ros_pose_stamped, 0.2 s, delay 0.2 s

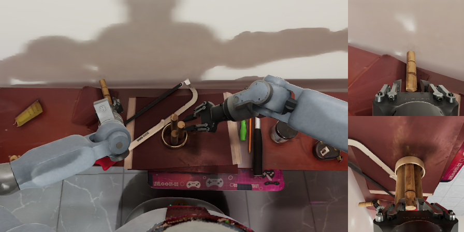R 367 -1 136, -7 70 -71, -99 -12 -2, 23. L 486 277 19, 65 28 -71, 39 -92 0, 40. Camera 109 20 993, 32 1 -95, 4 -100 0
right_pose: {position: {x: 0.3670, y: -0.0011, z: 0.1357}, orientation: {x: -0.694, y: 0.610, z: 0.279, w: 0.262}}
right_gripper: {position: 0.0225}
left_pose: {position: {x: 0.4863, y: 0.2765, z: 0.0186}, orientation: {x: -0.905, y: -0.182, z: -0.376, w: 0.077}}
left_gripper: {position: 0.0401}

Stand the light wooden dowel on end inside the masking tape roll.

right_pose: {position: {x: 0.3671, y: -0.0012, z: 0.1357}, orientation: {x: -0.693, y: 0.611, z: 0.279, w: 0.261}}
right_gripper: {position: 0.0000}
left_pose: {position: {x: 0.4868, y: 0.2756, z: 0.0187}, orientation: {x: -0.905, y: -0.182, z: -0.376, w: 0.076}}
left_gripper: {position: 0.0369}
